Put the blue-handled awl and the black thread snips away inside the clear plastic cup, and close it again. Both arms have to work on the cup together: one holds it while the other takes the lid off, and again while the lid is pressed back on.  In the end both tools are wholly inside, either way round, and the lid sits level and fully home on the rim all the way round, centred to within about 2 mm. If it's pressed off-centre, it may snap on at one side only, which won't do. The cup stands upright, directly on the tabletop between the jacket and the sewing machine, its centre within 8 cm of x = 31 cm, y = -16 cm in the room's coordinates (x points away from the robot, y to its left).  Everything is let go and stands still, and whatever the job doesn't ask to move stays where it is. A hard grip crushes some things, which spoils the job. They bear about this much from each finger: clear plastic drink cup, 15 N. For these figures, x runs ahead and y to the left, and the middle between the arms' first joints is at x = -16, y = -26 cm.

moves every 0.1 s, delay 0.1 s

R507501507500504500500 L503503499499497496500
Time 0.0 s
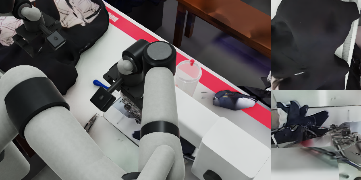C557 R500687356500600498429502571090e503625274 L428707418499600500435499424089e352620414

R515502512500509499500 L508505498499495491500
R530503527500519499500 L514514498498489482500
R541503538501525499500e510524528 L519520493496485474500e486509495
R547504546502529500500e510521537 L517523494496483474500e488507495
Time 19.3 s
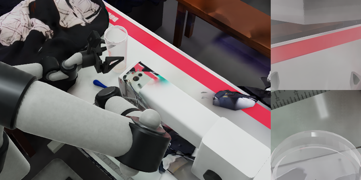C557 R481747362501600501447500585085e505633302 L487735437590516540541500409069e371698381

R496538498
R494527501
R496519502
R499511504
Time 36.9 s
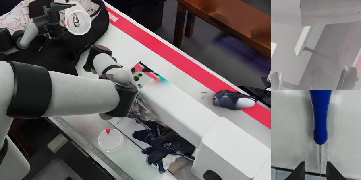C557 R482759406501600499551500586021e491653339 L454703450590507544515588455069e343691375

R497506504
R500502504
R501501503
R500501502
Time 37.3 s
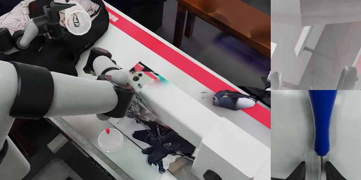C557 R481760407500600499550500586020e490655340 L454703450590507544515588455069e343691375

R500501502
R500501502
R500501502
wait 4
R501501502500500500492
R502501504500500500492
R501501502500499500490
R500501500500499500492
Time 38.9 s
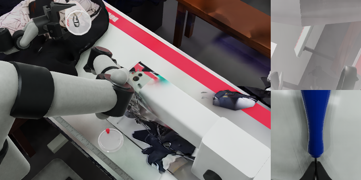C557 R481759408500600500549500587001e490654340 L454703450590507544515588455069e343691375

R503473499
R504476500
R504483499
R503492497
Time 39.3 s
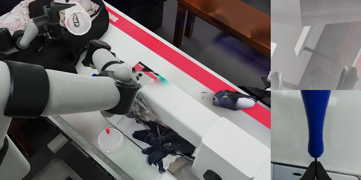C557 R482751409501600501549498587001e492650339 L454703450590507544515588455069e343691375

R501497497
R501499497
R501499497
R501499497
R501499497
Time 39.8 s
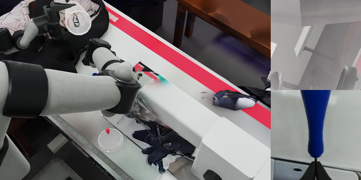C557 R482751409501600501549499587001e492649339 L454703450590507544515588455069e343691375

hold
hold
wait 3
R499492498500503500500
R497484495499506499500
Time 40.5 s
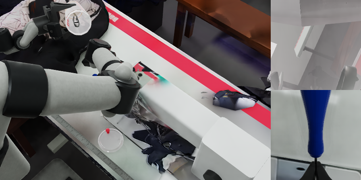C557 R481750407500600499551501586001e493648338 L454703450590507544515588455069e343691375

R495465490498512498500
R494451486497517496500
R494442486497519495500
R494440486497520495500
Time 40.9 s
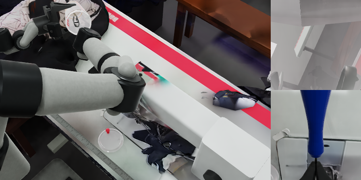C557 R478733400503600492569503572001e496643337 L454703450590507544515588455069e343691375

R492440483497520496500 L501502496
R492441482497520496500 L503504493
R492442481496521495500 L506509483
R493433480495525494500e480404510 L509513475
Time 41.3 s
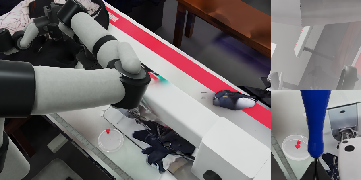C557 R474714392505599485584504554001e496632337 L455706448590509543512589455069e343691374

R490431491497525494500e467396514 L510513471
R490431504499526492500e457400517 L509507475501498497500
R493454527502521491500e454435527 L506502482501498497500
R493483544503512493500e458474535 L503499489502498497500
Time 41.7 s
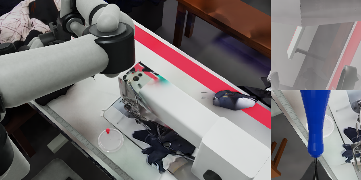C557 R470700388503597477593505536001e490614341 L458712437590511542511588453069e343693370

R489509546503502496500 L501496497502498497500
R485521535 L500494501502498497500
R487518528 L499494502501498497500
R489513525e477509520 L499494502501498497500
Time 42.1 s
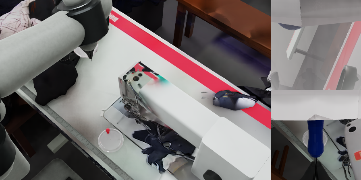C557 R466702405507598480596499530001e477612354 L459713435590511542511588453069e344693369

R492509517e477499514 L499494502502498497500
R496504514 L500494502502498497500
R497500511 L500497501
R499500506
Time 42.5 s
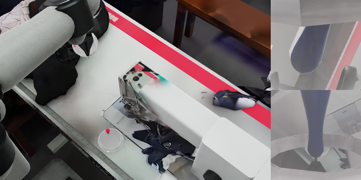C557 R464705409507597478595500530001e471614358 L459712435590509543513588454069e344693369

R499500505
R499500505
R499500504
R499500504
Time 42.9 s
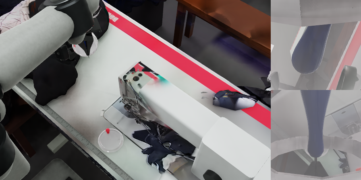C557 R464705409507597478595500530001e471614359 L459712436590508544514588455069e344693369

R500500504
R500500503
hold
hold
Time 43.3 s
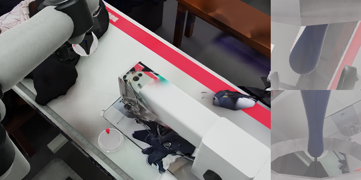C557 R464705410507598479595500530001e471614359 L459712436590508544514588455069e344693369

hold
R500500501501500500540
R500500501501500500540
R500500499500500500531
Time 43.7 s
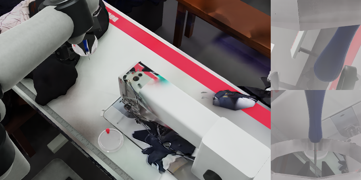C557 R464705410507598480595499530032e471614359 L459712436589508544514588455069e344693369

R501500498499500500511
R501500498
hold
hold
